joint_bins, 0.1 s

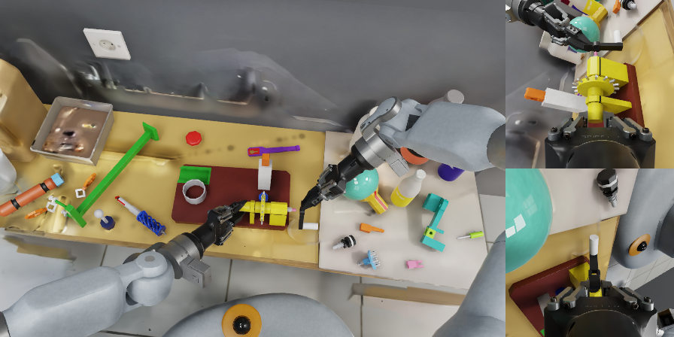R joints 33 42 -117 74 -97 4 65, 414 -210 94, -19 73 -66, -82 25 52, 18. L joints 9 -44 75 -105 10 11 -12, 449 -66 76, 52 -76 -40, -48 12 -87, 24. Camera 84 -4 991, 45 -10 -89, -23 -97 0

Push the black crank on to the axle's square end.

128 128 128 128 128 128 128 0 128 128 128 128 128 128 128 0
